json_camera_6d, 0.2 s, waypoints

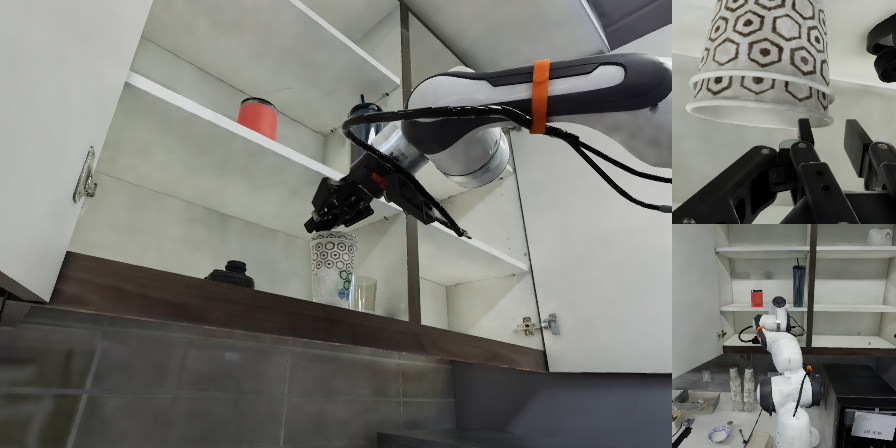R -33 7 668, -70 65 31, -59 -27 -76, 28. Camera 542, 4 -92 40
{"arm": {"position": [-0.033, 0.007, 0.668], "rotation": [0.408, 0.711, -0.573, -0.592, -0.272, -0.759], "gripper": 0.028}}

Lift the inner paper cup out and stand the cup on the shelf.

{"arm": {"position": [-0.031, 0.011, 0.665], "rotation": [0.403, 0.714, -0.573, -0.595, -0.271, -0.757], "gripper": 0.000}}
